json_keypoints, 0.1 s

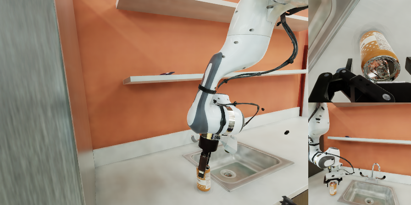R 443 30 192, 14 11 -98, -64 77 0, 87. Camera -46 429 591, 92 -36 -13, -37 -93 -6
{"arm": {"points": [426.8, 16.0, 310.5, 477.5, -11.5, 192.4, 408.9, 71.0, 192.5]}}

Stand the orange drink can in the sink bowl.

{"arm": {"points": [427.0, 16.1, 310.6, 476.3, -9.9, 192.4, 410.3, 69.7, 192.6]}}
